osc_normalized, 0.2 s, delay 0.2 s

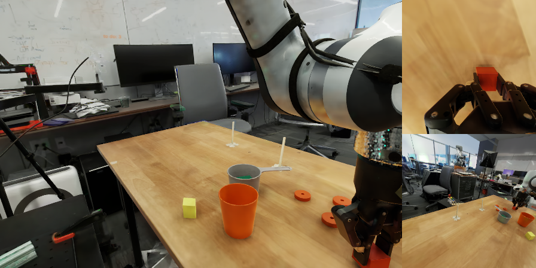R 563 -264 29, 1 -1 -100, -89 46 -1, 33. Camera 207 -354 326, 50 81 -30, 84 -54 -6

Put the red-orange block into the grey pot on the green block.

[0.004, 0.177, 0.054, 0.000, 0.000, 0.000, 1.00]
